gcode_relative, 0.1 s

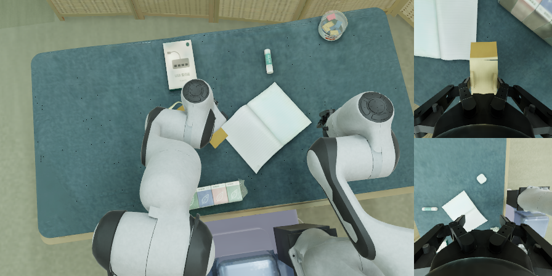R 330 -250 302, -2 1 -100, -100 3 2, 85. L 485 86 120, 2 -4 -100, -60 80 -4, 61. Camera 172 109 1314, 20 -3 -98, -13 -99 0

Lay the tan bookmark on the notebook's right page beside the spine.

T2 G91 G1 X0.5 Y-26.4 Z0.0 A0.0 B0.0 C-0.7 S41.9
